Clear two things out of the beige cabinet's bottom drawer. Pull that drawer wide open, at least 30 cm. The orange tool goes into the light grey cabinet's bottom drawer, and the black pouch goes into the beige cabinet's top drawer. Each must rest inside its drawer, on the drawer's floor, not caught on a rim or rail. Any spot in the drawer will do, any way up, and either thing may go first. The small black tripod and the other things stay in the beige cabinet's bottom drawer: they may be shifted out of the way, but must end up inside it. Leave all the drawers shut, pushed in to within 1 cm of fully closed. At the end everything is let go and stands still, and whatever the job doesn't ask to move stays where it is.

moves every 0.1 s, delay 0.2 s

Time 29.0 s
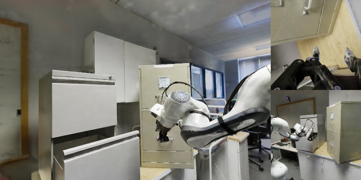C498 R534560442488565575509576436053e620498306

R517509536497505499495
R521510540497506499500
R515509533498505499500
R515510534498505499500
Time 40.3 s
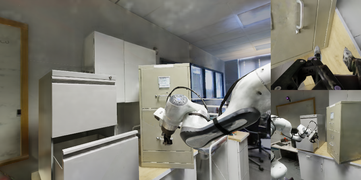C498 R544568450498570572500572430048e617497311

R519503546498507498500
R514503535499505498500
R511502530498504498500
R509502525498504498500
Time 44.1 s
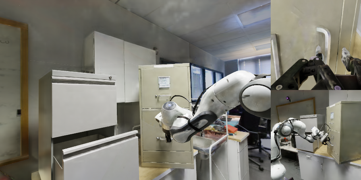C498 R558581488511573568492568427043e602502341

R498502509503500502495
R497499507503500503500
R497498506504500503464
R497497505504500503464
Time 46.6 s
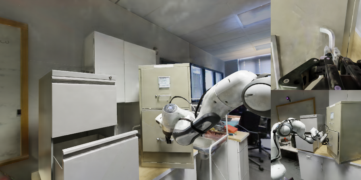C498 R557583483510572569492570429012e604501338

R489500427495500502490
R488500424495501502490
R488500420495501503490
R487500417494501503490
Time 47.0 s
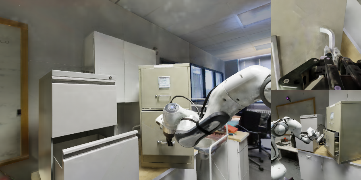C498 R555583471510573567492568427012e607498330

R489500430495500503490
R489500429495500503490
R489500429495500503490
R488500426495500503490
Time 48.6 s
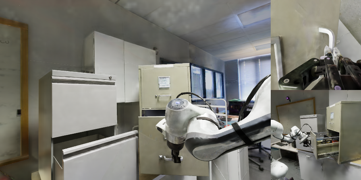C498 R548582415510582556491557418012e627501297

R487501423495499505490
R487501425495499505490
R487501425495499505490
R487501425496500505490
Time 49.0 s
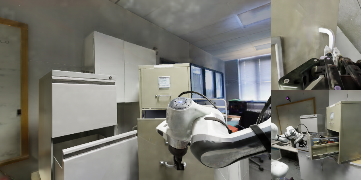C498 R546582398510584553491554416012e635504291

R489501439496500504490
R490501445497500504490
R490501451498499504490
R491501461498500504490
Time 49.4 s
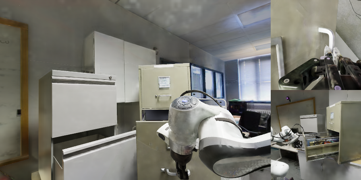C498 R544582386510585551491552415012e640507288

R492501469498500504490
R493501475498500504525
R493501478498500504525
R493501479498500504524
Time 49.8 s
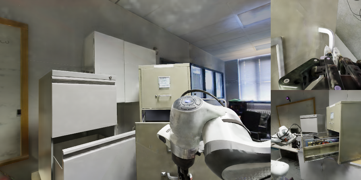C498 R544582380510586551491552415012e642508287

R498501485499500503515
R502502490499500501506
R506503496
R508504500
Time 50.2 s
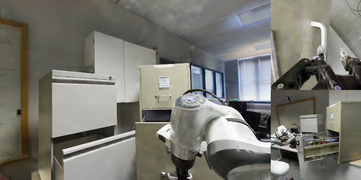C498 R540582375506586550489550414037e644509287

R507504502
R505503502
R505503502
R504503502
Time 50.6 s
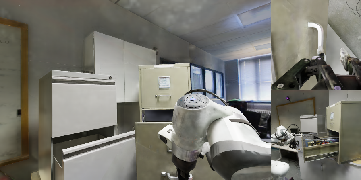C498 R541582374505587550489550414037e645510286

R503503503
R502496497
R501490491
R500471487500504501505
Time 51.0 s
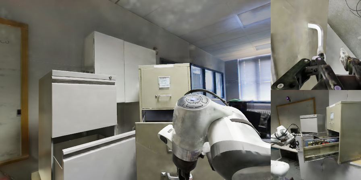C498 R541582374506587550489550414037e645510286

R496452483501506505505
R493431486501511509511
R492418491502515512508
R492436496501512509506
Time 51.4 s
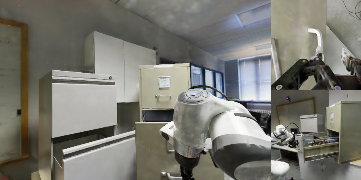C498 R544577372508587549485550415043e646511285

R492459499501508506500
R491480500500504502500
R491490500
R491492500
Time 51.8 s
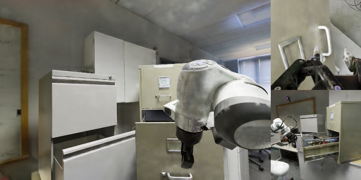C498 R544561370506586550471549418049e647513283

R490491500
R492492501
R494494501
R497497501
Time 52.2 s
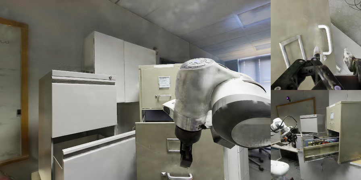C498 R543560370507586550470549418049e646512282

R499499500
hold
hold
R502477500501506504508
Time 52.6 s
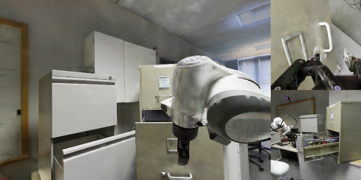C498 R541558370507587549470549418049e644511283

R503454502501512508508
R504434504502517511513
R504424506502520512508
R504422508501521512513
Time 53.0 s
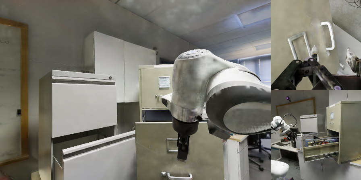C498 R542552371507587550462548421059e643511282

R503423509501521512507
R503425512500522512513
R503425513500522512508
R503424514500522512513
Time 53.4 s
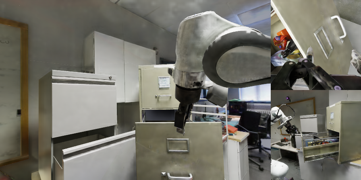C498 R545528372506586551441544432074e638509281

R502423515500522512507
R499445511500515509505
R496467508499509505500
R495486505499504503500
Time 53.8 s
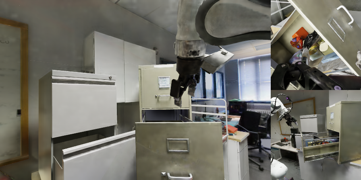C498 R548504376506586551421536449088e629505284

R496494503
R498497502
R500497501
R500498500
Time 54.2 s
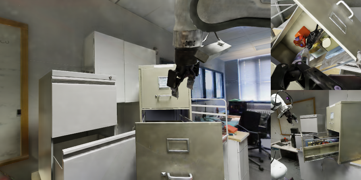C498 R547501377506587549419534451088e625503286

hold
hold
hold
hold
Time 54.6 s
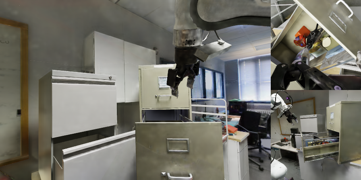C498 R547501377506587550419533452088e625503287

R500500502e500500501
R501501506499503502500e500499504
R502503513498506505500e500497508
R502505521496510508500e501495513
R503507530495514512500e502494519
R501510537494518515500e502492525
R499512544493521517500e503492530
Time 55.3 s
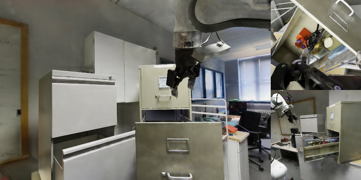C498 R548502380506588547414529458088e625503288

R497516549492525519500e503491534
R496520554492528520500e501491537
R495524557491532520500e500492539
R496528560491535520500e498493541
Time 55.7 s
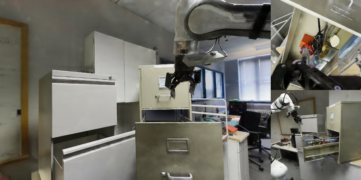C498 R552506393503592539403512479088e625501295

R497531561491537519500e497494541
R498534562491540518500e495495541
R500537562491542517500e492496541
R501539561491543515500e490497540
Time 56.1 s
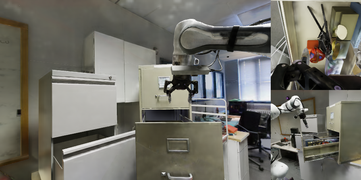C498 R555515411499596529402493517088e624498306

R503541560492544513500e488498538
R505541558493544512500e487500536
R507541556494544510500e485501534
R509540553495544509500e485501531
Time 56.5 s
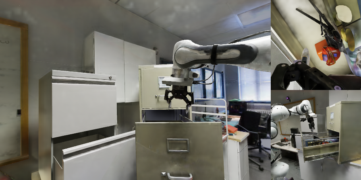C498 R560528428497598521421485560088e621497317

R511537549496543507500e484502529
R512534546497541506500e484502526
R512531542499538504500e484503522
R512527538500535503500e485503519
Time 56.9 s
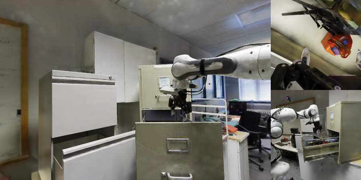C498 R566540442498599516458485589088e617498325

R511523533501531503500e486503516
R510519528501527502500e488502513
R508515524502522502500e490502510
R505512519502517502500e492502508
